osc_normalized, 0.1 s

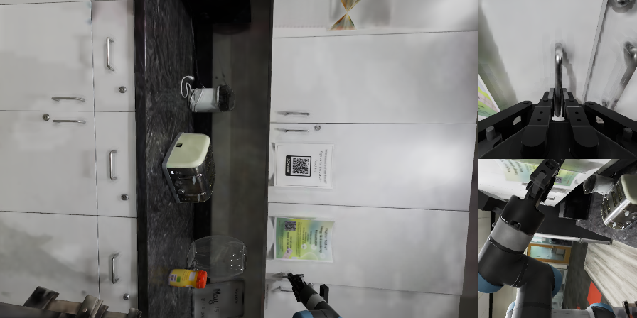R 418 -531 583, 66 -62 -43, -69 -73 -1, 9. Camera 194 561 394, 67 -73 -9, 8 -5 100

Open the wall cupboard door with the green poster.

[-0.024, 0.029, 0.000, 0.001, 0.000, -0.012, 0.99]
